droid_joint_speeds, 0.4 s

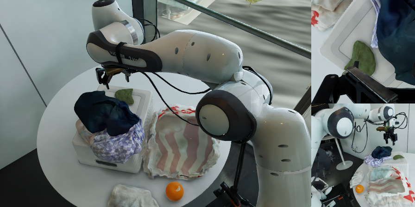R joints -7 38 26 -67 -16 101 19, 721 125 308, -1 -1 -100, 4 100 -1, 84. Camera 60 336 969, 56 -33 -76, -51 -86 0

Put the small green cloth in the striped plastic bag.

[-0.03, 0.09, -0.04, 0.06, -0.01, 0.04, -0.07, 0.05]
